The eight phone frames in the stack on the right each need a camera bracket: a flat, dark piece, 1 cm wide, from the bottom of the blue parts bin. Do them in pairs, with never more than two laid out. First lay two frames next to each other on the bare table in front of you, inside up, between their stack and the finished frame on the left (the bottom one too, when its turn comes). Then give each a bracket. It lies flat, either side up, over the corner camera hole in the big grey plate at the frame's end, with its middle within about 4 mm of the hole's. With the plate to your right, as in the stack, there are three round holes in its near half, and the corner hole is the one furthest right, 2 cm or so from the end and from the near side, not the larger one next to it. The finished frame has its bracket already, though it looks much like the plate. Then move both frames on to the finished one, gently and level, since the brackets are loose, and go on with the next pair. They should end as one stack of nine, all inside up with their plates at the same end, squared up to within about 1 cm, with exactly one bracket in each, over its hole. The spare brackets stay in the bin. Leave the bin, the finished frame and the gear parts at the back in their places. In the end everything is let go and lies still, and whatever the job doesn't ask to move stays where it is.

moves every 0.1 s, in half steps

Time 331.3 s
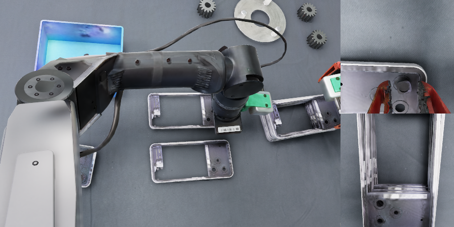C568 R611647315482598496481500598093 L558669311518598502509500400019

L487428509501510501505
L472394520504518502505
L433400542510538505500
L392426559515552508500
L366464566514556512500
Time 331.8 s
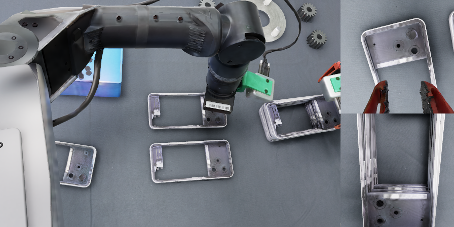C568 R611647315482598496481500598093 L547651316516599501475505403023

L359484565511558512500
L361494563509560510500
L358496566509558510500
L358494566507558510500
L359494565505558512500
